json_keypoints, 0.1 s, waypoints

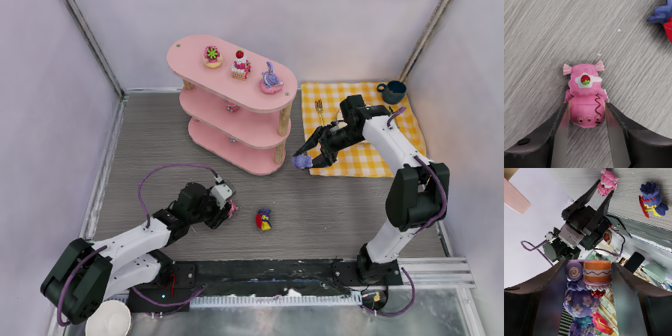R 290 -117 193, 0 77 -64, -59 -52 -62, 40. L 198 126 33, 48 -61 -63, -79 -61 -1, 35. Camera -174 26 955, 50 0 -87, -1 -100 -1
{"right": {"points": [290.2, -209.4, 270.1, 308.0, -101.8, 211.8, 272.7, -132.8, 174.6]}, "left": {"points": [140.5, 199.0, 108.4, 176.2, 109.0, 32.4, 219.5, 142.4, 32.9]}}

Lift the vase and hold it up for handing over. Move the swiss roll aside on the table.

{"right": {"points": [290.4, -208.8, 271.0, 296.3, -112.0, 199.7, 284.7, -122.5, 187.3]}, "left": {"points": [139.3, 197.1, 110.0, 166.4, 100.9, 33.0, 227.7, 148.8, 34.1]}}
